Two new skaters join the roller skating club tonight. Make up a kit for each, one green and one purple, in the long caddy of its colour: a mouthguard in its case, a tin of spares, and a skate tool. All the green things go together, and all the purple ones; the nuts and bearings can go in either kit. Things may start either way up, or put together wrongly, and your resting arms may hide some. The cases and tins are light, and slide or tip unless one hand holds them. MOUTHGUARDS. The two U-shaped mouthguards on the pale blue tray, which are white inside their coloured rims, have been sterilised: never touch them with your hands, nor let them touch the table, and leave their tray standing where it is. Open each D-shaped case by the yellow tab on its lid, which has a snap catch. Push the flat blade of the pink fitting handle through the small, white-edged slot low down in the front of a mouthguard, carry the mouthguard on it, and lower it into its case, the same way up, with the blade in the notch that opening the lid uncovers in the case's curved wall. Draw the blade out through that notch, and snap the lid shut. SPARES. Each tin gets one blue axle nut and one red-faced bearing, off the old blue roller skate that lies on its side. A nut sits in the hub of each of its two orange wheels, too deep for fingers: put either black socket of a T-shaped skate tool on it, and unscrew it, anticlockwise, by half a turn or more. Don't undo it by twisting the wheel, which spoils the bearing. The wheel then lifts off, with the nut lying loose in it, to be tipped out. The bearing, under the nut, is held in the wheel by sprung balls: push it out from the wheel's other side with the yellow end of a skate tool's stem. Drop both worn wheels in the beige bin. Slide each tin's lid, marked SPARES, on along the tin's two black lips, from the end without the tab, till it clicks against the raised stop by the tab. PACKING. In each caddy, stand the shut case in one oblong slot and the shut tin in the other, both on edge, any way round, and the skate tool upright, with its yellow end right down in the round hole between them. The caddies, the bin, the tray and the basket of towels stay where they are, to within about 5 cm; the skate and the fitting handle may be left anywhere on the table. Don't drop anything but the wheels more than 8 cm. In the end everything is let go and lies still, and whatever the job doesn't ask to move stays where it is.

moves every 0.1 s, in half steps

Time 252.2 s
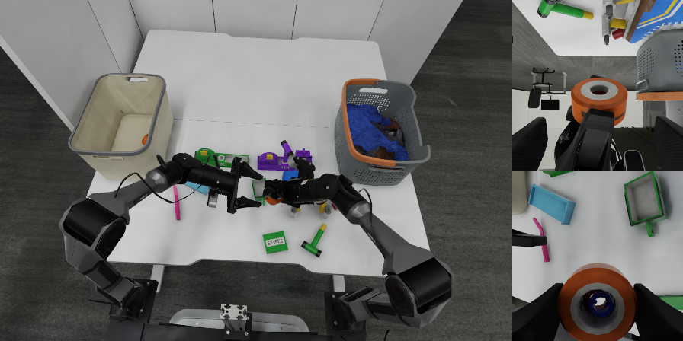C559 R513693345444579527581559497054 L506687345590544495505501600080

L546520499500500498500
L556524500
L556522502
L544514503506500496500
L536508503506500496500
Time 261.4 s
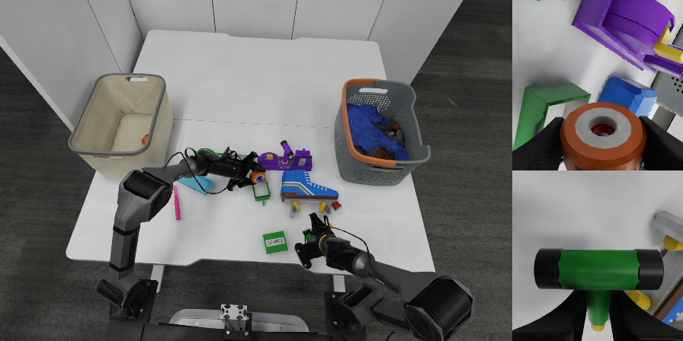C559 R552726328500586551463452580018 L506726379575564517555425536054

R463424535523572597490 L516496497565556515490
R457418547520570601490 L518496495565556515490
R452414558516568603490 L519498493565556515490
R445412572508566604490 L519500489565556515490
R440404587502564608490 L519502489565556515490
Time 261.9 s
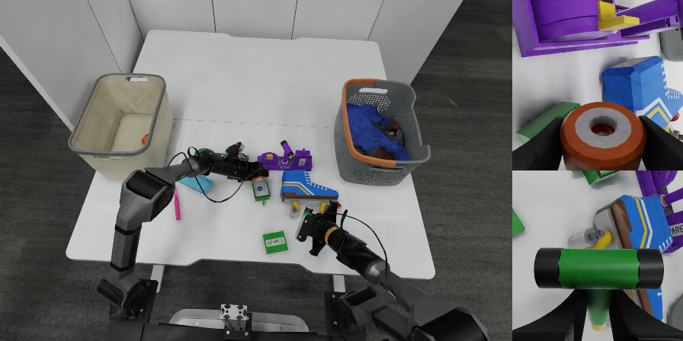C559 R544713337476572565541447574018 L508726379576563516565428479054

R434406603494560609490 L517504487567556515490
R430414614486556611490 L517506487567554515490
R425428628478550610490 L517508485567554515490
R420440636472544608490 L517510483565552515490
R419462643468536603490 L514508479563552515490
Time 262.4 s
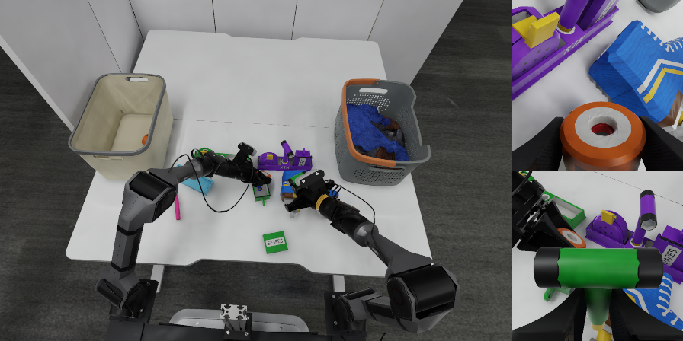C559 R531703362457558569587507549018 L511726378575563517552457426054

R419476647467532599490 L512508475563552515490
R436484613476522574490 L510506477553544512490
R454486578486514551490 L508502479543536511490
R473484542496506530490 L507498485525522506490
R484482525501504518490 L505496488512510501490
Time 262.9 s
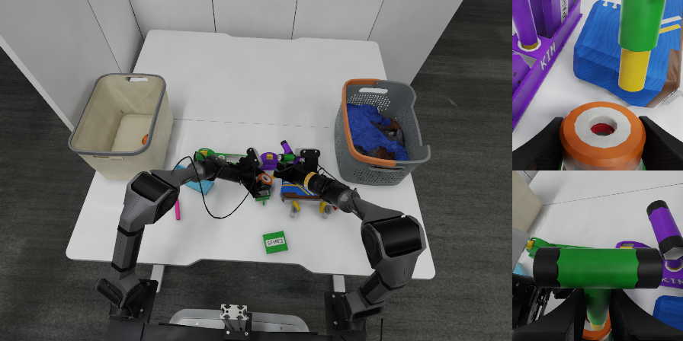C559 R521706379446551566582548530018 L512728375575564516531487406054

R485486515505502510490 L503494490
R483490509507500508490 L503496492
R478494506508498505490 L503494492
R474500502508496503490 L503492492
R476496500506496504490 L504494494
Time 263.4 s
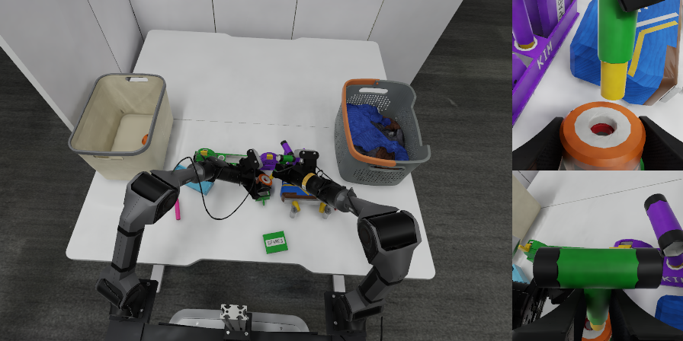C559 R520709379446551567582550529018 L512728374575564516531488406054

R480488502506496504490 L504492496
R484482501506496504490 L502494498
R486478503508496503490
R486480503506496504490
R486480503506498504490
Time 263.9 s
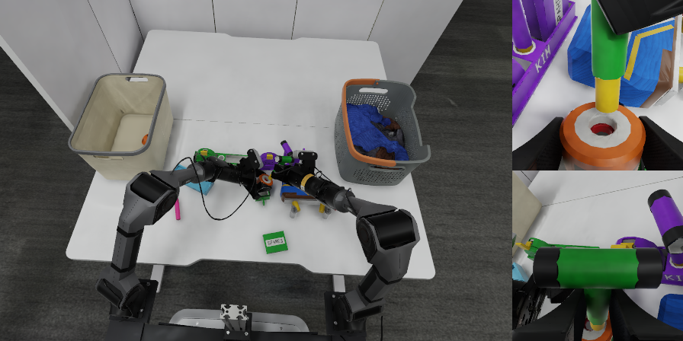C559 R519709379445550567582550529018 L513727374576563516530488405054

R488482503506498504490
R492484503
R496488504
R498490504
R500492502
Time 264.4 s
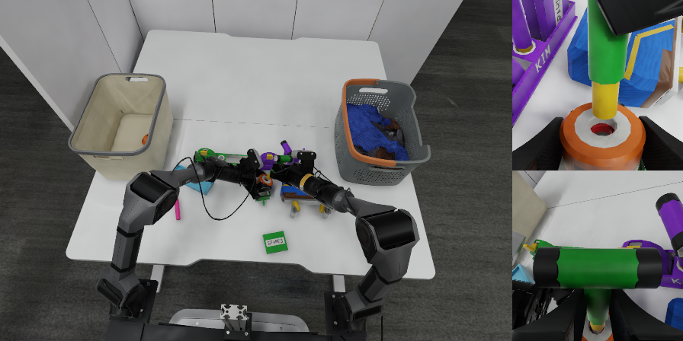C559 R518708379444548567581550531018 L513727374576563516530488405054

R500494502
R500494502
R500496502
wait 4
R500502498
R500504496
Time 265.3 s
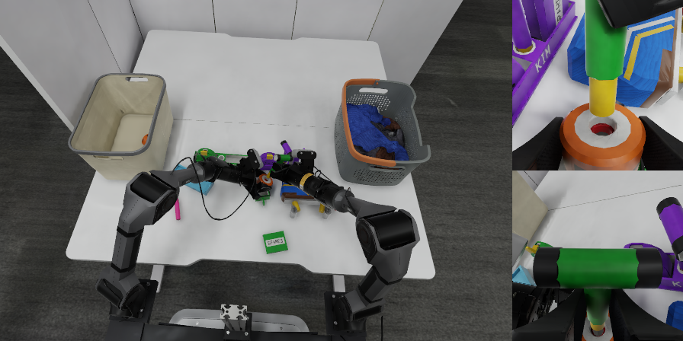C559 R518707380444548568581550531018 L513727374576563516530488405054

R498508496500500502490
R496512494
R495518492
R495524490
R495528490
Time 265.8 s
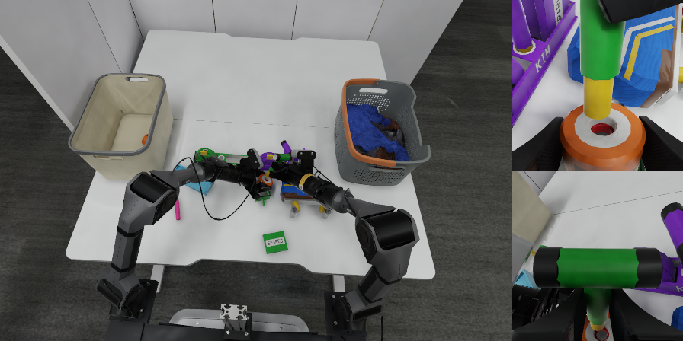C559 R517706380444545569580550532018 L513727374576563516530488405054

R495530490494500498490
R497530490494500498490
R497528490
R497526490
R499524492
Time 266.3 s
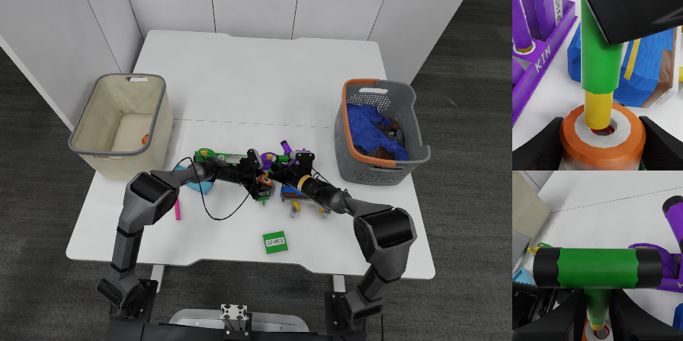C559 R517708379444546569580550532018 L513727374576563516530488405054

R499522492
R499520492
R501520492
R502518494
R500512496
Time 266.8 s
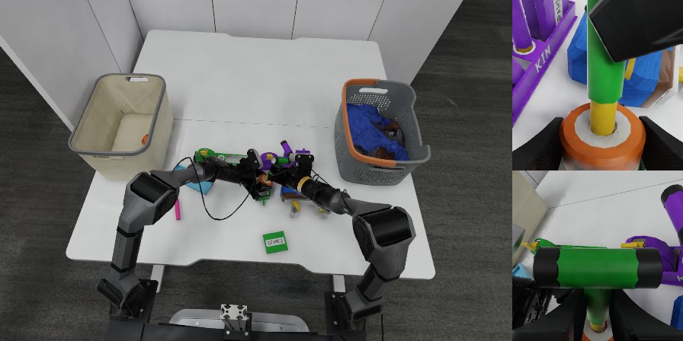C559 R517710379444547568580551531018 L513727374576563516530488405054

R500504498
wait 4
R502500500
R506500502
R508502501
R510504501
R508506499
R506510498
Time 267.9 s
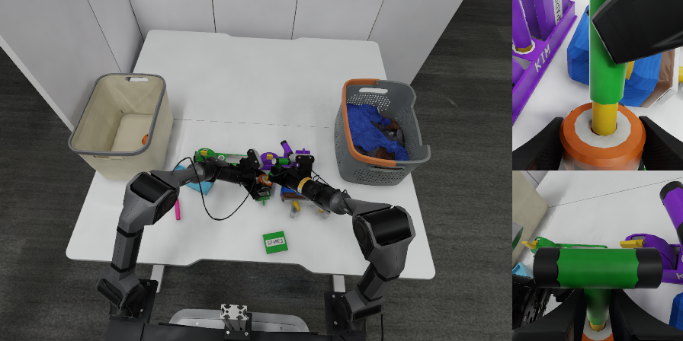C559 R517710378443547568580551532018 L513727374576564516530488405054

R500512498
R496514496
R492518497
R490522495
R490522495
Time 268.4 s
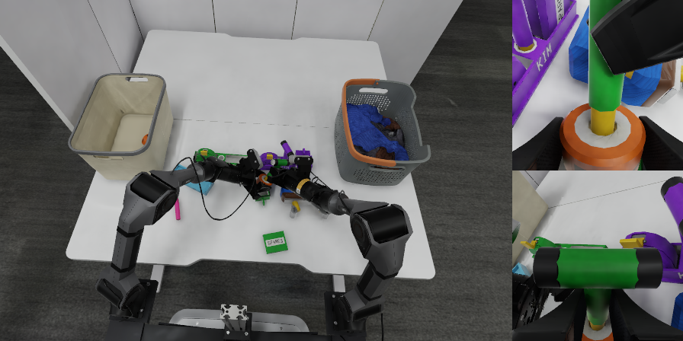C559 R516712378444546569580551531018 L512728374575564517531488406054

R489524491
R491522491 L504498498
R493520490 L506498496
R495520490 L506496496
R495520490496498496490 L506496496
R493520488496498496490 L506498496
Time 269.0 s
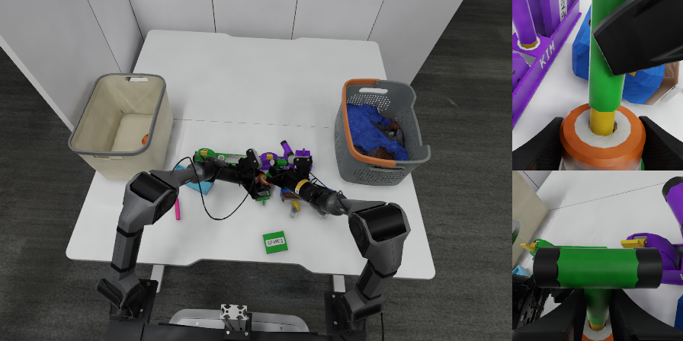C559 R516712379444545570580551531018 L512728374575564517532488406054

R495520488496498496490 L506498498
R495518490496498496490 L506496498
R495516492 L506494498
R495512492 L506492500
R498510494 L504492500
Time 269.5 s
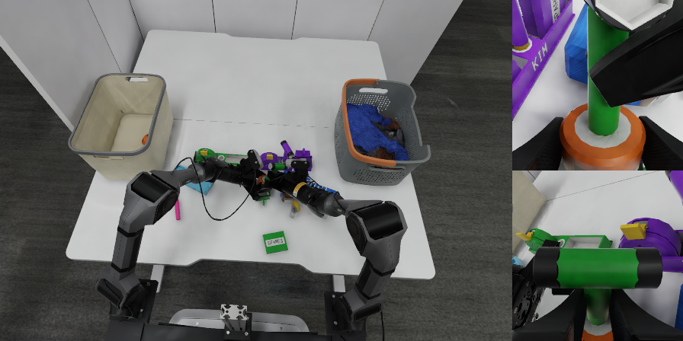C559 R514716377444548568580551531018 L513728373576564515530488405054

R504492504 L498498504
R504490506 L496498506
R504492506 L496498506
R502492504 L496498506
R502492504 L496498506
R502492504 L496498504
R502494504 L496500504
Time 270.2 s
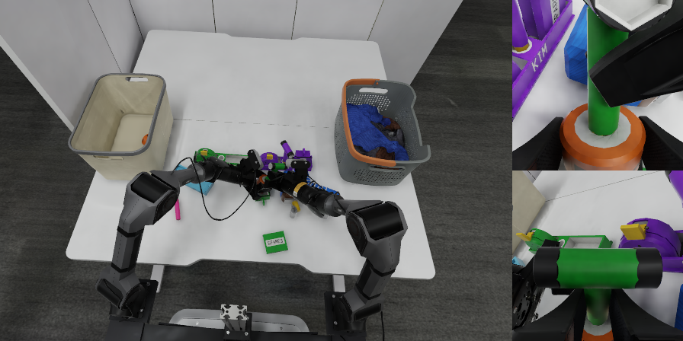C559 R514715377444548568580551531018 L513728373576564515530488405054

R502496504 L498500504
R502498504 L496502504
R502498504 L496502504
L496502504
L498502502
L498502502
L498502502
hold
R502494502
R506488504
R512480505
R517470509
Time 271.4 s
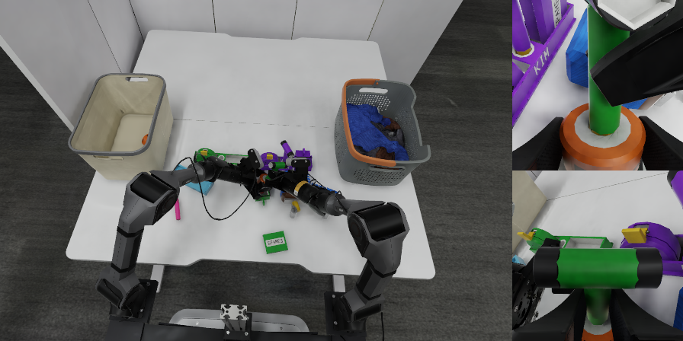C559 R515714377444548567581549532018 L513727374576563516530488405054

R521464510 L498506500
R521462512 L496508498
R523458512 L496508498
R525454514 L496508498
R525454514 L498506498
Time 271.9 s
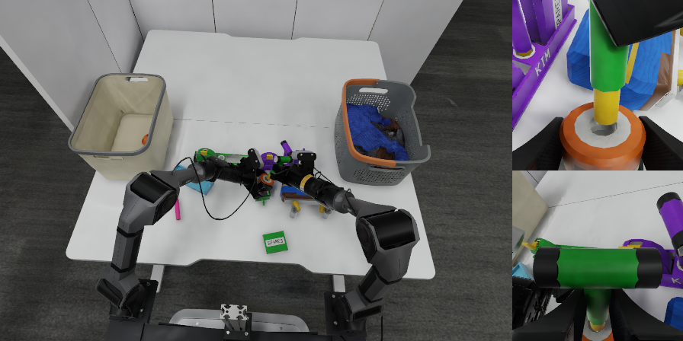C559 R519707379444548567581549532018 L513727374576563517530489405054

R525454514 L498506496
R517466511 L500506494
R509478507 L500506496
R504486504 L492496495
R504490504 L483486493
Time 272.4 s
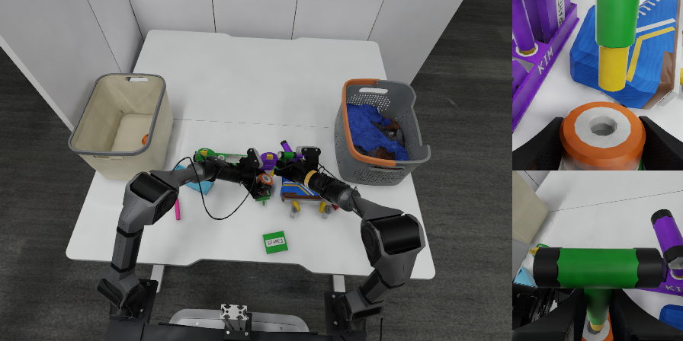C559 R521704380444548567581549532018 L512727374575563517531488406054

R504488506 L467470492498500502490
R504488504 L456454495500500502490
R475496514502496496490 L423440516504492502490
R448504524503486490490 L396438532506484504490
R405518539508474477490 L377434547510476505490
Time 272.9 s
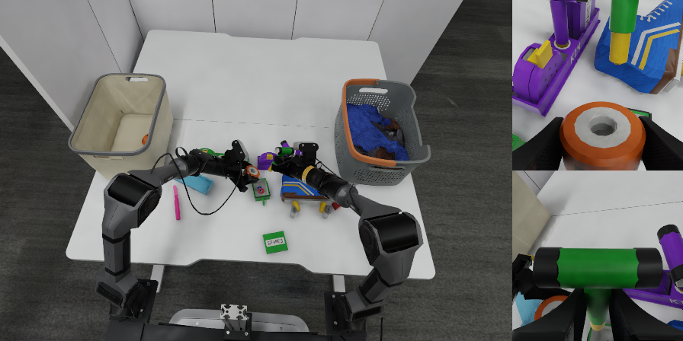C559 R519702383444547568581548534018 L501718377574564522536490407054

R371534546510466469490 L372432552512474505490
R355540551515466465490 L374430552514474505490
R352538553519466464490 L374432552515474507490
R356536555524472468490 L374430552517474507490
R360534555528476470490 L376430552519474507490
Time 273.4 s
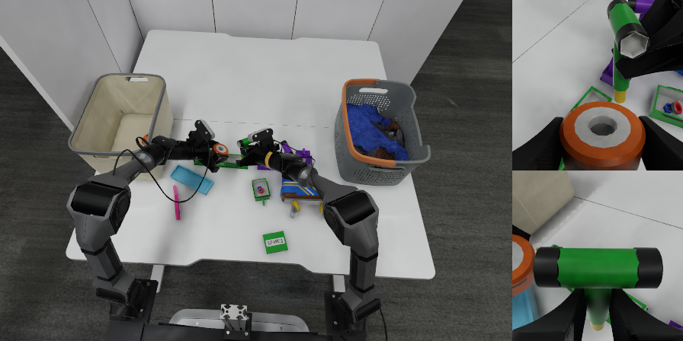C559 R488707396439552560577521560018 L471702390564562545556502417054

R371530550530482474490 L376430552519472509490
R383528547528486476490 L374430552519472509490
R418524532521490482490 L372430554519472511490
R449522520513496489490 L370424558521472510490
R477520510506498494490 L370426560523472512490
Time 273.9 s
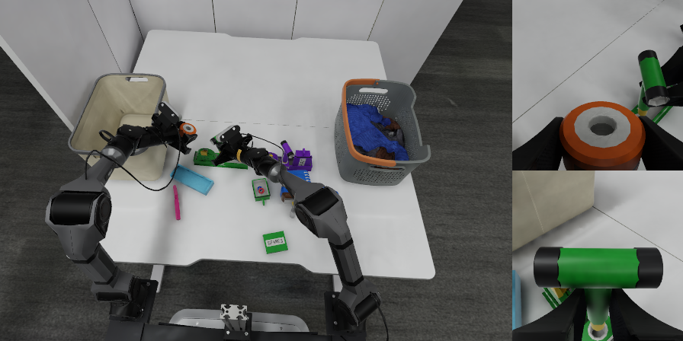C559 R468712403439549562571501570018 L445689402550559563570515430054

R490520505 L368426560521472512490
R496518500 L368432560521474514490
R496516500 L366436560519474515490
R498512500 L366448560517474515490
R498512498 L364460560513474515490
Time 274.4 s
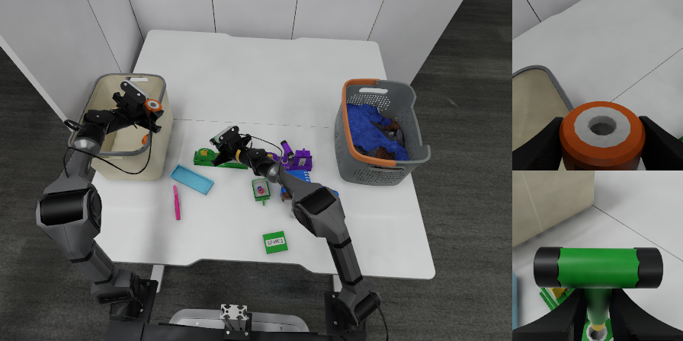C559 R468713404439549562571500570018 L418676414533552579579530447054

R498510498 L382472553511476513490
R498510498 L399480546509480511490
R496510498 L438490529505488508490
R496508496 L471496516502494504490
R498504498 L491498509
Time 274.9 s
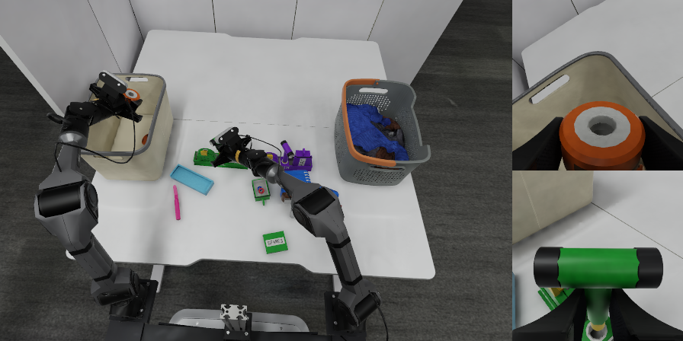C559 R468715404440550562572500570018 L403673420522550584583536456054

L496498506
L496498506
L496498506
L496498504
L498498502
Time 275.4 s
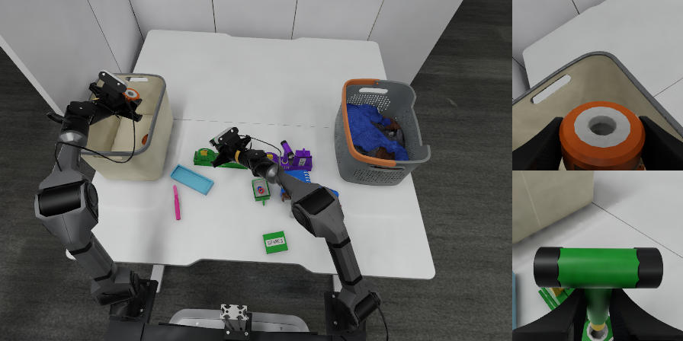C559 R468715404439550562572500570018 L402673421522550584583536457054

hold
hold
hold
L502500500500500500520
L502500500500500500520
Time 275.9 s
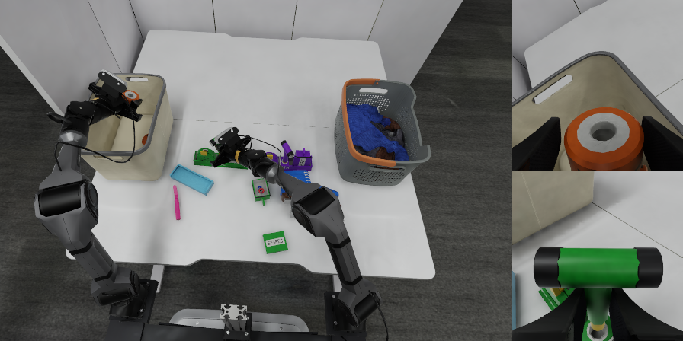C559 R468715404439550562572500570018 L402673421521550584583537457065

L502500500500500500513
hold
hold
hold
hold
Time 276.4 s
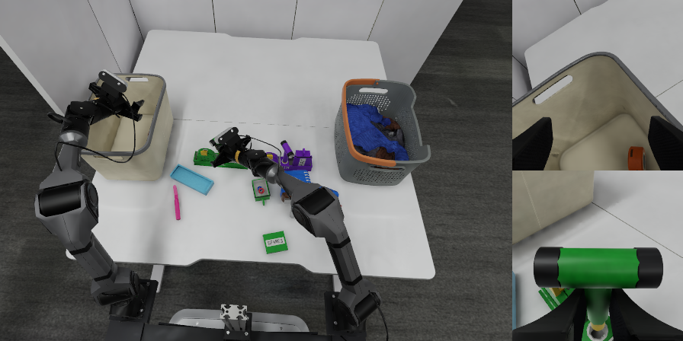C559 R468715404439550562572500570018 L402673421521550584583537457072

hold
hold
hold
hold
hold
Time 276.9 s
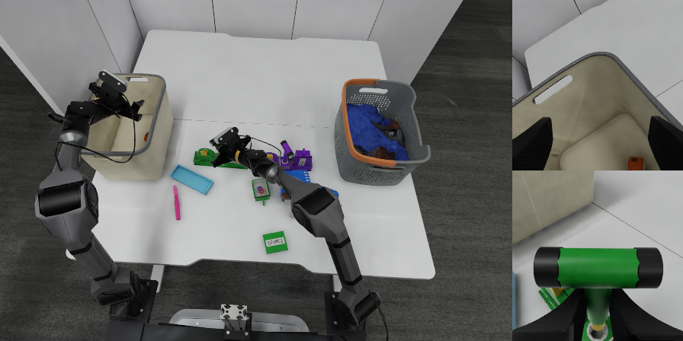C559 R468715404439550562572500570018 L402673421521550584583537457072

hold
hold
hold
hold
hold
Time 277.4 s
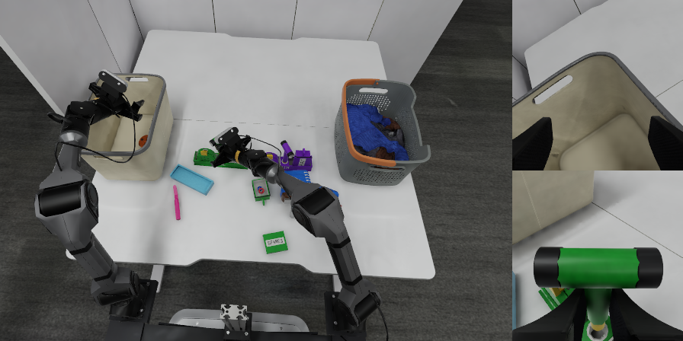C559 R468715404439550562572500570018 L402673421521550584583537457072

hold
hold
R502504498
R504508496
R506510496500500502490
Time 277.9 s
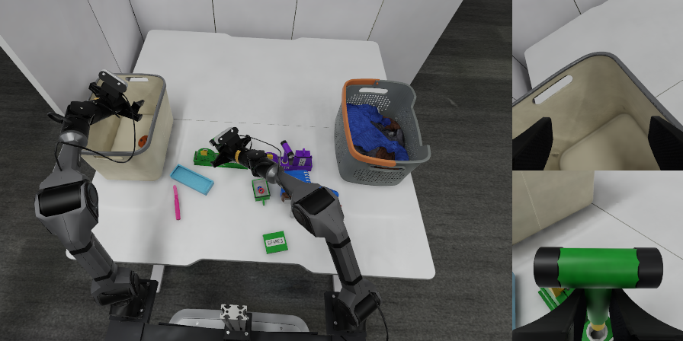C559 R468715404439549562572499570018 L402673421521550584583537457072

R510516493
R508512495
R506506496
hold
hold
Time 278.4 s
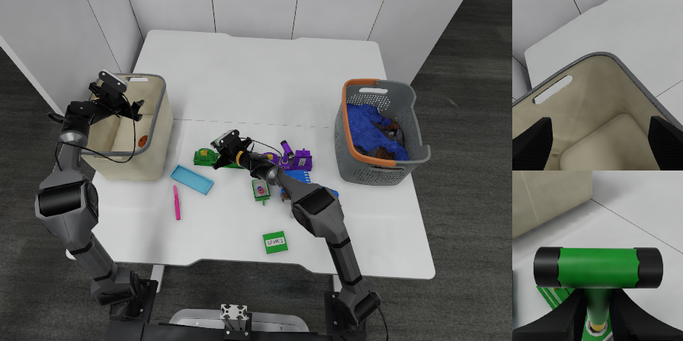C559 R468717403440550563572499569018 L402673421521550584583537457072

R502502498
R502506498
R502510498
R500512498
R498514498
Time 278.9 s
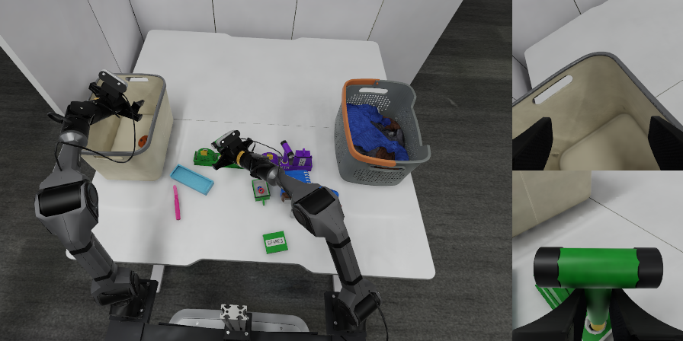C559 R469717403440549563572500569018 L402673421521550584583537457072

R498518498
R498522498
R498526496
R498526496
R498526498
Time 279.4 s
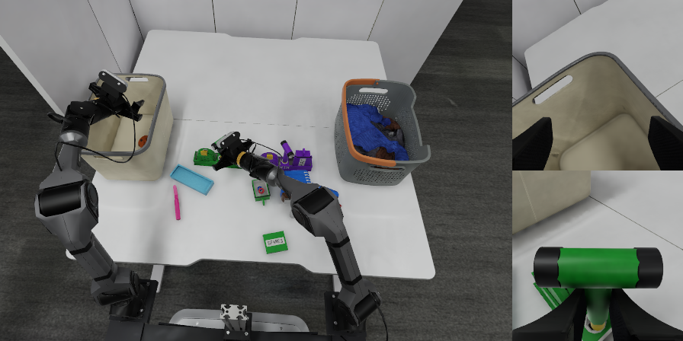C559 R469719403440549563572500569018 L402673421521550584583537457072

R496528498
R496528498
R496528500
R496530500498498502490
R498530500
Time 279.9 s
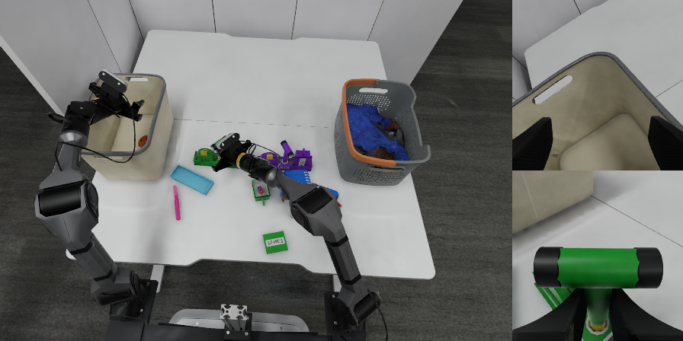C559 R468721403439548563572500570018 L402673421521550584583537457072

R500526500
R500516500
R500512500
R500512500
R500510500
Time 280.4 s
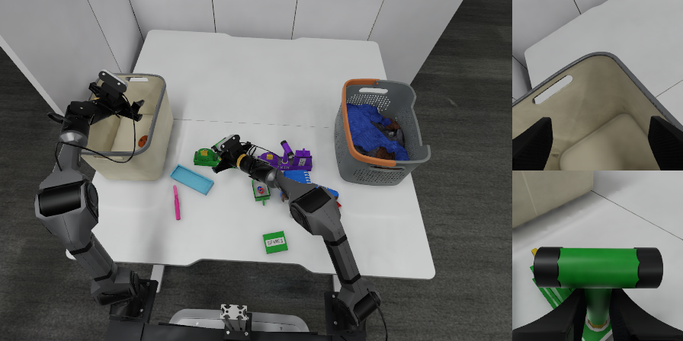C559 R468723403439549562572501570018 L402673421521550584583537457072

R500508500
R500504500
hold
hold
R500500500500500500519
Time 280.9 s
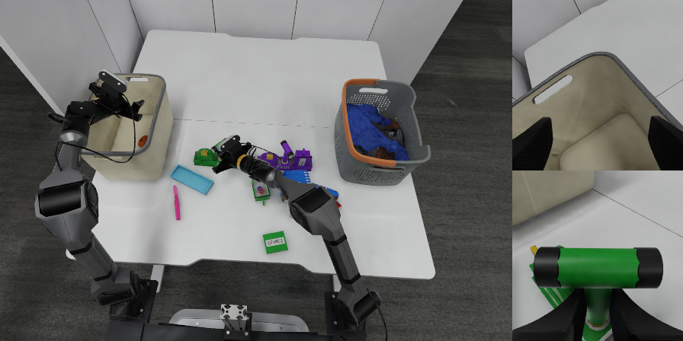C559 R468724403439549562571501570020 L402673421521550584583537457072

R500500500500500500519
R500500500500500500513
hold
hold
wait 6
R513494485
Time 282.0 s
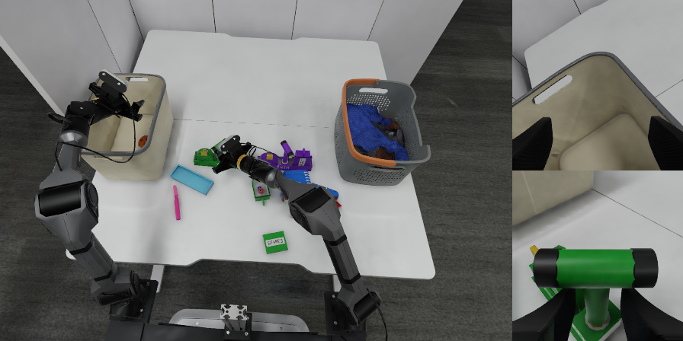C559 R468724403439549562571501570036 L402673421521550584583537457072

R526490472
R546484446501498492500
R561474431503498486500
R571480406505490462500
R576492392506482441500
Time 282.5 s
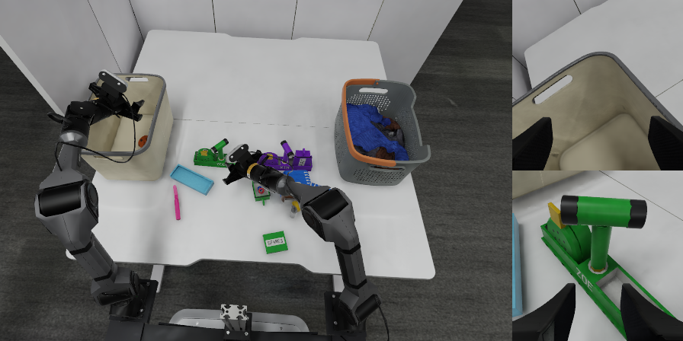C559 R480722390444557560569491572036 L402673421521550584583537457072

R583506381503474430500
R581516372496466426500
R574516390495470438540
R557514411493468454540
R561514405487466457539
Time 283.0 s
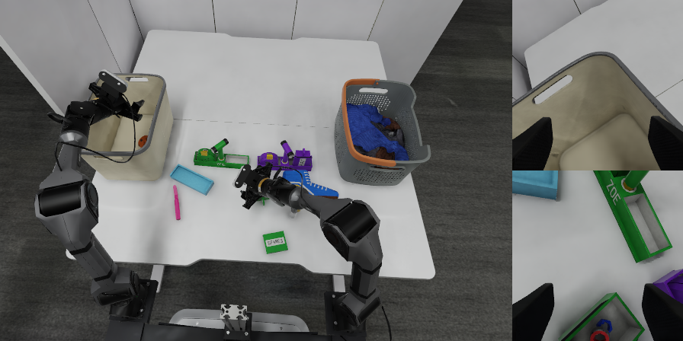C559 R496724369461578550544468584076 L402673421521550584583537457072

R570514386479456457520
R582516369475450456507
R584518363469444462500
R588518365466444471500
R586516365461446483500
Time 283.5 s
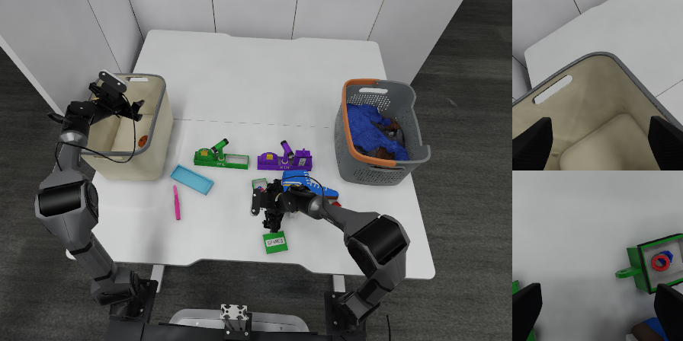C559 R512726345470593522504478598090 L402673421521550584583537457072

R584516361459448491500
R569512378462456501500
R556508395466466507500
R533504433476480506500
R515500461486488503500
